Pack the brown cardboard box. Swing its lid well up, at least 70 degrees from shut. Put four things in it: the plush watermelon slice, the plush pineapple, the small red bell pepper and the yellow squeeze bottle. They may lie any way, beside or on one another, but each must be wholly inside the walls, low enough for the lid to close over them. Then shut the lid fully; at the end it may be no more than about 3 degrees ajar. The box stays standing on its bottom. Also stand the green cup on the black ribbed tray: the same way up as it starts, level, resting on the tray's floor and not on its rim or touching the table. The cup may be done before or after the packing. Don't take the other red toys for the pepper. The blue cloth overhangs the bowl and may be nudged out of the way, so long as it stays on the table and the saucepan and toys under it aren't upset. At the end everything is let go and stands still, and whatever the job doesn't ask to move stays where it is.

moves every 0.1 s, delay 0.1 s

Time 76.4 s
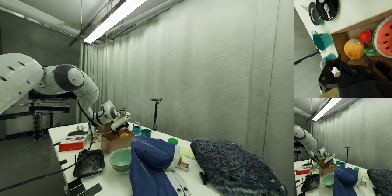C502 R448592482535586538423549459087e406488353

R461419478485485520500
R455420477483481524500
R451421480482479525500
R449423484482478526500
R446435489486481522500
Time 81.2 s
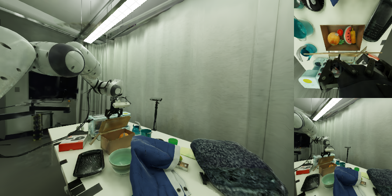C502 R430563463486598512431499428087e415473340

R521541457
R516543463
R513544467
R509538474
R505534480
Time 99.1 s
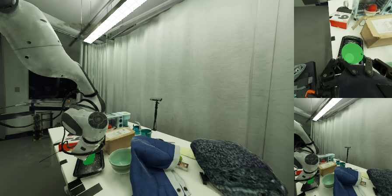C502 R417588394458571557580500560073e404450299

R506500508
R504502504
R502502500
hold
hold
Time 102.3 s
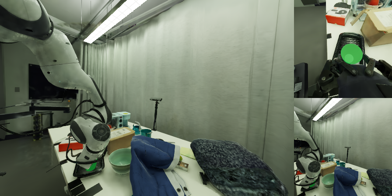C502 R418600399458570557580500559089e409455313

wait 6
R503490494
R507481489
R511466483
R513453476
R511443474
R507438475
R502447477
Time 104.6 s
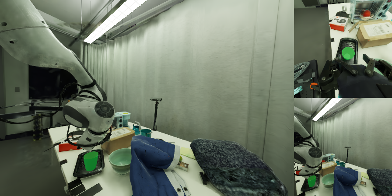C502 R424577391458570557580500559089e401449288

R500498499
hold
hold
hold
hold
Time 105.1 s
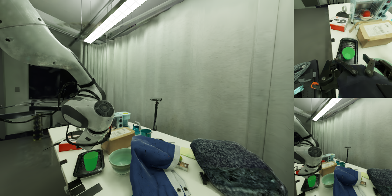C502 R424576391458570557581500559089e401448286

hold
hold
hold
hold
hold
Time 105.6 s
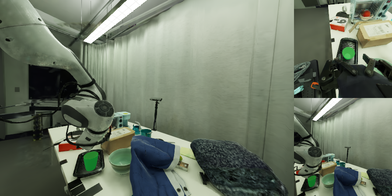C502 R424576391458570557581500559089e401448286

hold
hold
hold
hold
hold
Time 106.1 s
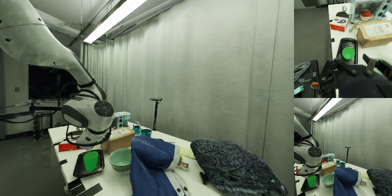C502 R424576391458570557581500559089e401448286

done
